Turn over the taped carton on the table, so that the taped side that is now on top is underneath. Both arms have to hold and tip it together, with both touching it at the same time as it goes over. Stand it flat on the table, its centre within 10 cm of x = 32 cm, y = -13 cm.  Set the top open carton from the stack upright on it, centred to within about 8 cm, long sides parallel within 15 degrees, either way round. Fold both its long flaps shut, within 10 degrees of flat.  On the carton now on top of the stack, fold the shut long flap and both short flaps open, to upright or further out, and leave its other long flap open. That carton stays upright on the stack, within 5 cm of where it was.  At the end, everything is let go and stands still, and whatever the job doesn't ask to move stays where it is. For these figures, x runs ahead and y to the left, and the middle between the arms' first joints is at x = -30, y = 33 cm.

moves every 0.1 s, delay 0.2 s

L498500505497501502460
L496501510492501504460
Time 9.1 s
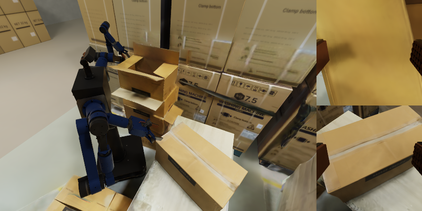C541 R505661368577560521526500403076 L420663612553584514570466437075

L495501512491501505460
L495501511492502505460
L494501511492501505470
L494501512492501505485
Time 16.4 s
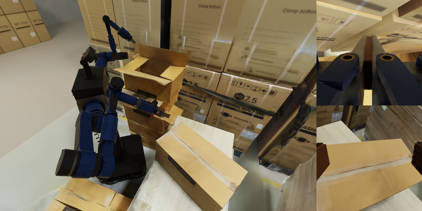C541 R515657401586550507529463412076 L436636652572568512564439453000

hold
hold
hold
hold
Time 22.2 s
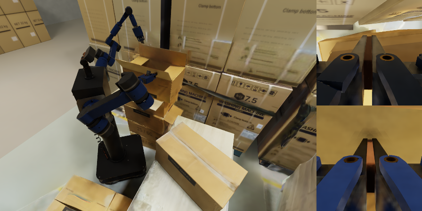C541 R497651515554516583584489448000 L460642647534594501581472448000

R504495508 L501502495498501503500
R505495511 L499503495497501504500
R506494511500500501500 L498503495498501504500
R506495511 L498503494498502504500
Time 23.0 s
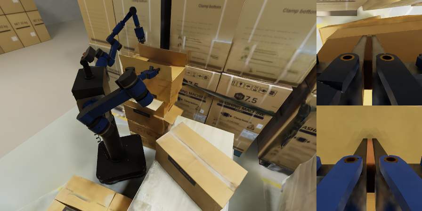C541 R503646523554515583584489447000 L460645642523597493582477447000

R506499511 L494501489500501503500
R507499511 L493501488500501503500
R507499512 L493500488500502503500
R506500513499500501500 L493500488
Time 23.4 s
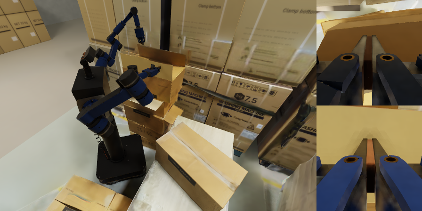C541 R505644528553515584585490448000 L458645638518598492582481446000

R506500512 L493501488500501502500
R506499512500499501500 L493501488500501503500
R505499509 L496500492
R505502509 L496502492501501502500
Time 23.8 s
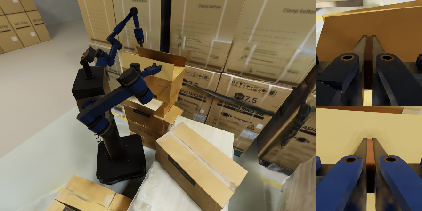C541 R508644533552516584585491449000 L455645633514599492582484444000

R505504511 L495505490501501503500
R506505511499500501500 L494506489500502503500
R506506511 L494506490500502503500
R506505512500499501500 L494506490500501503500
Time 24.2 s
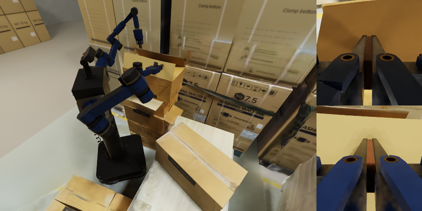C541 R510645537552517584586491449000 L453647629511599493581487443000

R505506512 L494506489500501503500
R506505511500500501500 L494506490501501503500
R505504510 L495505492
R504507508499500501500 L496507492500501502500
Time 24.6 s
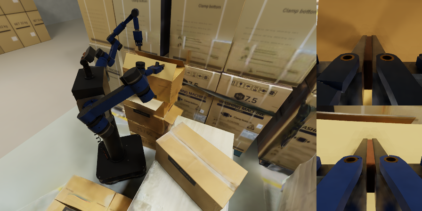C541 R513647542551517584586492450000 L451649624506600493580491441000

R504510509 L495509492500501503500
R504510509499499501500 L495510493500501503500
R504510509 L496510493500501503500
R505510509 L495510492501501503500
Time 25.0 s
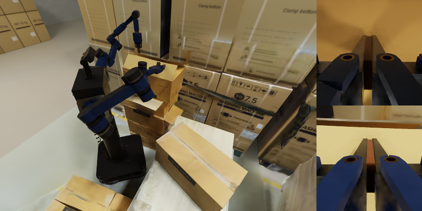C541 R515651546550519584586493450000 L449653621502600493580495440000

R504510509499500501500 L495510492501501503500
R505510509 L496510492
R504508507 L497508494500500502500
R502510505499500501500 L497509496501501502500
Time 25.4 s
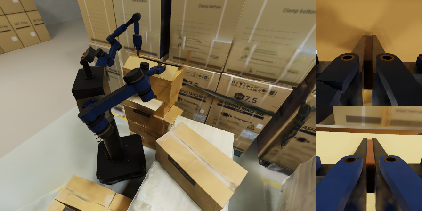C541 R517655550550520584587493450000 L447657617498600494579498439000

R502512505 L497511496501501502500
R502513505499499502500 L497512495500500503500
R502514505 L497513496500500503500
R504513505 L497513496501501502500
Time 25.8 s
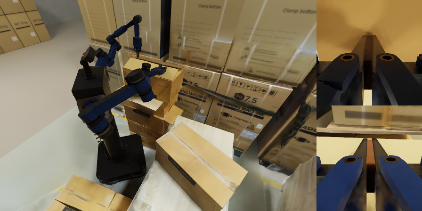C541 R518659552549522584587494451000 L445661615494600495579501438000

R502514505499500501500 L497512496501501502500
R502514505 L497512496501500502500
R502511504 L498511496501500502500
R497488497 L499487498499500499500
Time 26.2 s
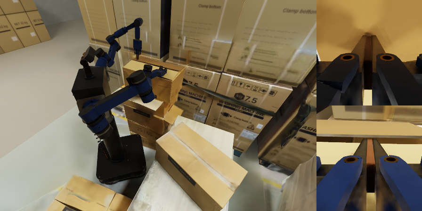C541 R520665554549524584587494451000 L444667614491600496578504438000

R494466490502501499500 L500463500498500496500
R494457488503501497500 L501456500497500495500
R493458488503500497500 L502456499497500495500
R496476493 L502476499499500497500
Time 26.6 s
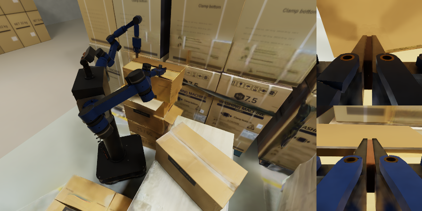C541 R516656552549522584587494451000 L444656614495600493579500438000

R500493498 L501494499
hold
hold
hold
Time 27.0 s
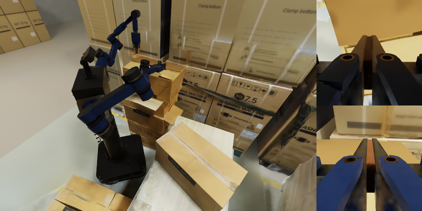C541 R516649550550519585587494451000 L444650613497600492579497438000

R501499499
R506494495500501500500
R512488490501503500500
R518482485502504500500
R523477480502504500500
R529472474503505500500
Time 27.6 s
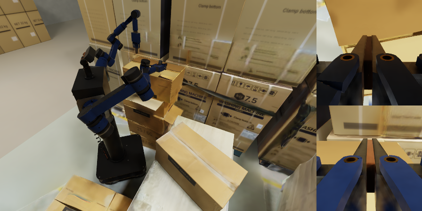C541 R520646546552519583585495448000 L444650613497600492579497438000

R532467468504506500500
R534463462504507500500
R536459457505508501500
R536456451506508501500
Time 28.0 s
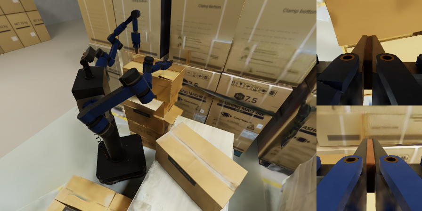C541 R533633533559515579580498441000 L444650613497600492579497438000

R536454445506508501500
R535452440507509501500
R533450433509509501500
R529450428509509502500
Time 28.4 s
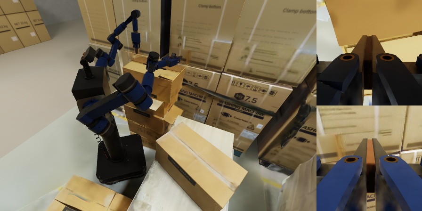C541 R548613510568509572572505431000 L444650613497600492579497438000

R526451423509510503500
R521454421510509502500
R517457418511509502500
R512461413513509503500
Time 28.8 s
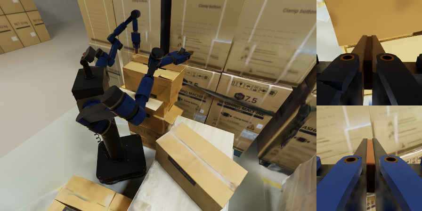C541 R559593479577502564562518424000 L444650613497600492579497438000

R508465412513508503500
R502470413513507503500
R497475413515507504500
R492481415515506504500
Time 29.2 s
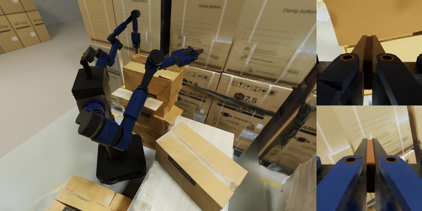C541 R562579443584496554552535422000 L444650613497600492579497438000

R488486419515505504500
R485491422516505504500
R481496427516504503500
R479502432516503503500
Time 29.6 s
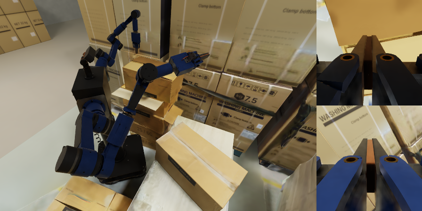C541 R558573408589490546543555428000 L444650613497600492579497438000

R477506438517502503500
R476509444517501503500
R475512450517500503500
R474513457517500502500
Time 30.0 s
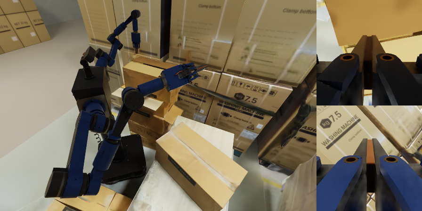C541 R548576383590485540538572443000 L444650613497600492579497438000

R474514463517499502500
R475515468516498502500
R475515473516498501500
R476515478516498501500
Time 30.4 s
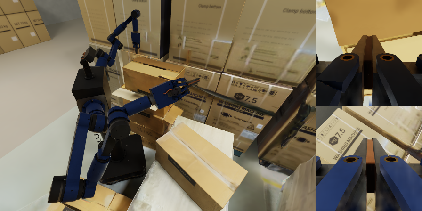C541 R537582367590478538536585462000 L444650613497600492579497438000

R477514483515498500500
R478511487515497500500
R480511490514497500500
R481508492513497499500
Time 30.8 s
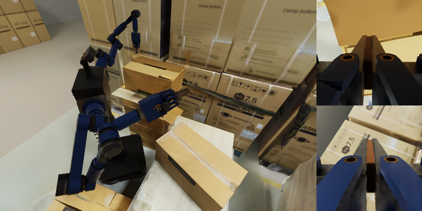C541 R527588360589471536536592484000 L444650613497600492579497438000

R483508494512497500500
R484506496511497499500
R486504497510498499500
R486502499510497499500
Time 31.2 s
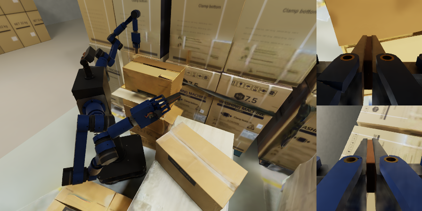C541 R519591358587464534537593502000 L444650613497600492579497438000

R488502499508497499500
R490502499507498499500
R492501500506499499500
R493500500505499499500
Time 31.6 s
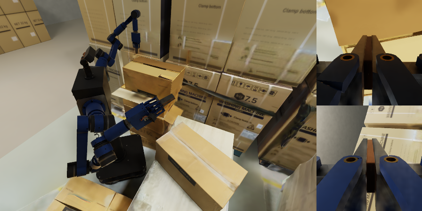C541 R514592358585459533539591515000 L444650613497600492579497438000

R495500500503499499500
R498500499
hold
hold
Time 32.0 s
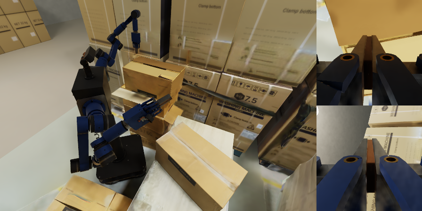C541 R512592358584456532540590520000 L444650613497600492579497438000

hold
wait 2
R501501497
R506503489500502501500
R512506477500504501500
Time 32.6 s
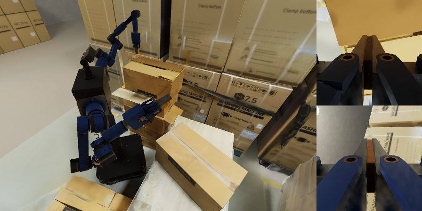C541 R512592358584456532540590520000 L444650613497600492579497438000

R517511466499506502500
R522514455499508502500
R529519447499509504500
R533522439500510504500
